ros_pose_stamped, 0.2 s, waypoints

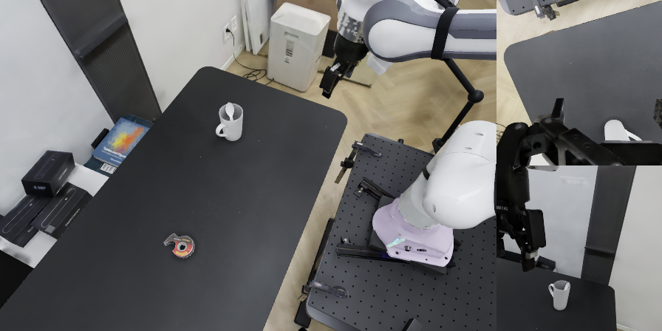R 306 -158 386, 3 -5 -100, 31 95 -4, 88. Camera 281 455 944, 21 -47 -86, -91 -41 0
pose: {position: {x: 0.3061, y: -0.1582, z: 0.3865}, orientation: {x: 0.154, y: 0.988, z: -0.024, w: 0.018}}
gripper: {position: 0.0880}

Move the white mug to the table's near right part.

pose: {position: {x: 0.3507, y: -0.1661, z: 0.3894}, orientation: {x: 0.265, y: 0.964, z: -0.014, w: 0.018}}
